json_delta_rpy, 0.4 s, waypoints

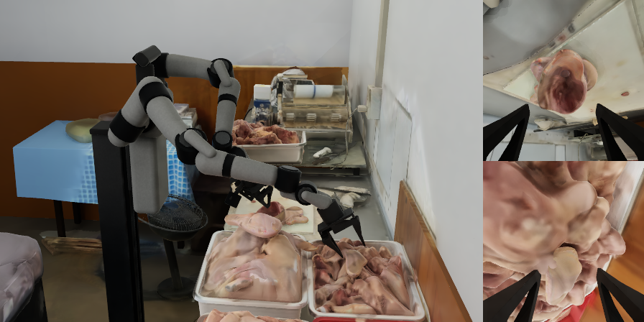R 651 -438 147, 54 -17 -83, 84 8 53, 62. L 376 -75 106, 29 34 -89, -76 65 0, 74. Camera 509 -1748 861, -11 93 -34, 99 12 0

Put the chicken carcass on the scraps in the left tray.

{"right": {"rotation": {"roll": 0.0, "pitch": 0.1, "yaw": -0.1}, "grip": 0.70}, "left": {"position": {"x": -1.0, "y": -0.7, "z": -2.0}, "grip": 1.00}}
